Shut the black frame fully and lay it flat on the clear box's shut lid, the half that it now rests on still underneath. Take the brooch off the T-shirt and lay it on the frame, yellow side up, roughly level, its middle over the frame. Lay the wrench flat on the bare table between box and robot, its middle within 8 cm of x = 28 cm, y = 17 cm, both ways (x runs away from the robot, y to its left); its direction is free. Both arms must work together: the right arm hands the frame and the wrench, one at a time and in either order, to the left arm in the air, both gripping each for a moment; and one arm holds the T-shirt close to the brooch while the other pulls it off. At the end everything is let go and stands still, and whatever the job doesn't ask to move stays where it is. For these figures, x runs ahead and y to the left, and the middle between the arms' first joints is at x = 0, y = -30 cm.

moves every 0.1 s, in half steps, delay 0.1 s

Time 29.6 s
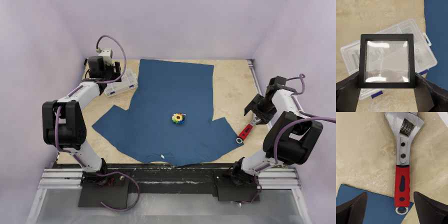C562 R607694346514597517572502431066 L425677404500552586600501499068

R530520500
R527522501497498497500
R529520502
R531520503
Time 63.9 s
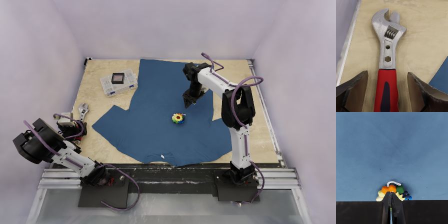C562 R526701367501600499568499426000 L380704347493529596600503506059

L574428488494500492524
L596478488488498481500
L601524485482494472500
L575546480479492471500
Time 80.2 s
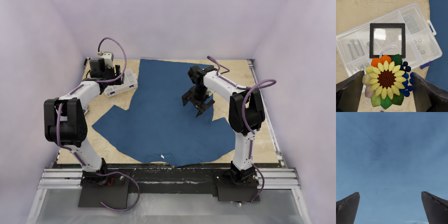C562 R531699360500600499568499426088 L424683402500559581600500500065

L501496504
L501496504
hold
hold
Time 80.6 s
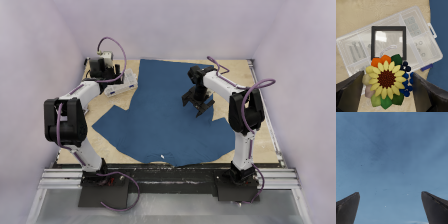C562 R531700360500600498568498426088 L424682403500558582600500500065

hold
hold
L502506518
L502514537
L500520559
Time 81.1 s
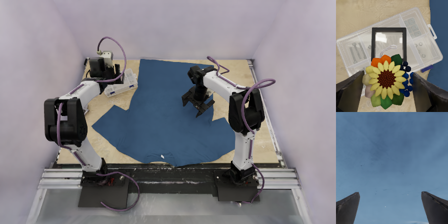C562 R531700360500600498568498426088 L424682404500558582600500500065

L500524566
L500520559
L501510539
L501512526
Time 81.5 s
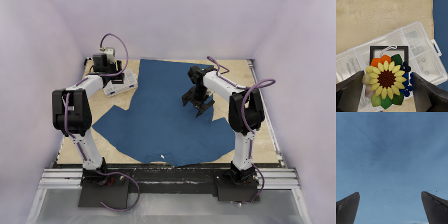C562 R531700360500600498568498426088 L424687415500558582600500500065

L502514518
L501520520
L502518513
L502516507
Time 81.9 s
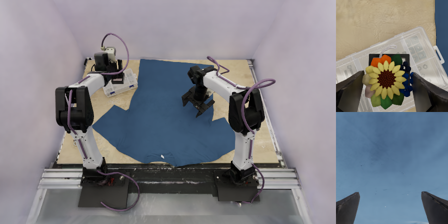C562 R531700360500600498568498426088 L424689418500558581600500500065

L503510503
L501508503
L502514501
L503522497
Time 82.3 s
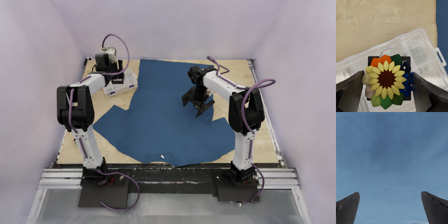C562 R531700360500600498568498426088 L424690419500557582600500500065

L502526494
L503528491
L502526488
L503524486
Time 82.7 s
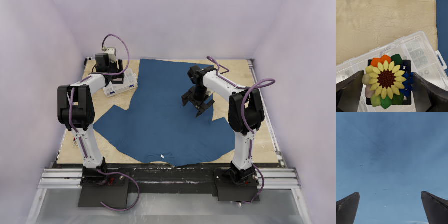C562 R531700360500600498568498426088 L424691420500556583600500501065

L504526484494502500490
L504528484494502500490
L504528484494502500490
L504524484494502500490
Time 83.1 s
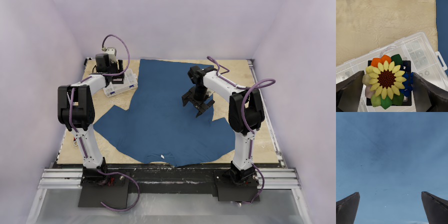C562 R531700360500600498568498426088 L424691420500555583600500501065

L503514491
L501504496
hold
hold
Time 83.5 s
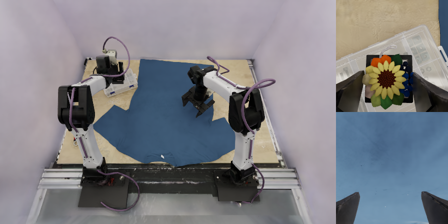C562 R531700360500600498568498426088 L424694419500557582600500500065

L501502498498500499525
L501502498498500499525
L501502498498500499523
hold
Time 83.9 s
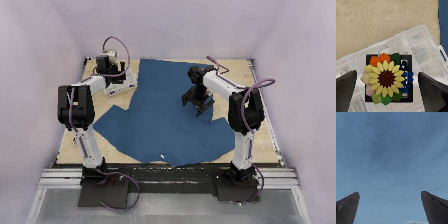C562 R531700360500600498568498426088 L424694419500557582600500500087

hold
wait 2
L500488494
L500476487
L501452475
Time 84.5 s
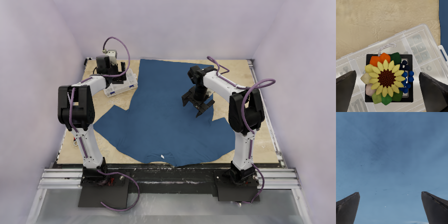C562 R531700360500600498568498426088 L424694418500558581600500500088

L500428464
L500410451
L501400445509500499500
L500416453508500501500
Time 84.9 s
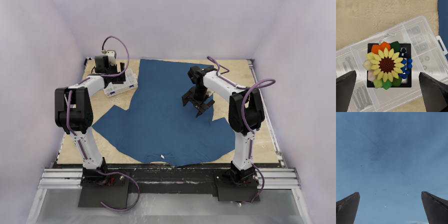C562 R531700360500600498568498426088 L424690413500560580600500500088

L502440460
L500466477
L500480483
L500482489
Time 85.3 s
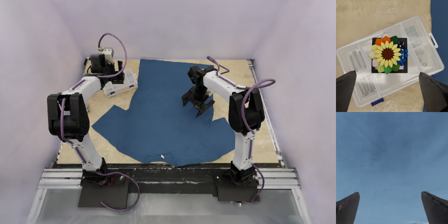C562 R531700360500600498568498426088 L424682409500558581600500500088

L499478491
L500476494
L500476494
L499476496
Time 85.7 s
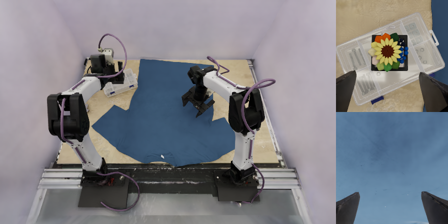C562 R531700360500600498568498426088 L424683408500559580600500500088

L499478497
L500488500
hold
L500506500
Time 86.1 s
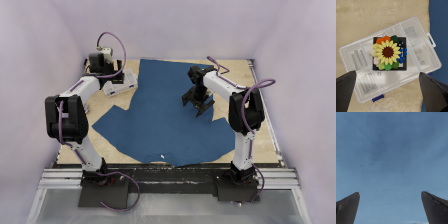C562 R531700360500600498568498426088 L424679408500557582600500500088

L500506500
L500506500
L500506500
L500506500
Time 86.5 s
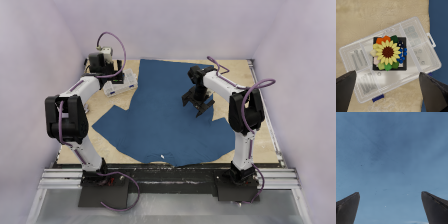C562 R531700360500600498568498426088 L424679408500557582600500500088

L500506500
L500504500
hold
hold
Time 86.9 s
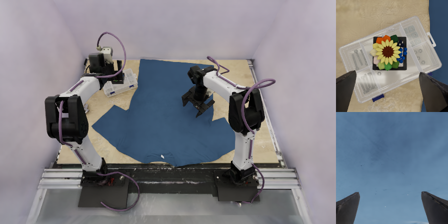C562 R531700360500600498568498426088 L424679407500557582600500500088

hold
hold
hold
hold
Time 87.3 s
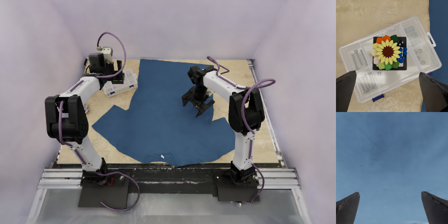C562 R531700360500600498568498426088 L424679407500557582600500500088

done
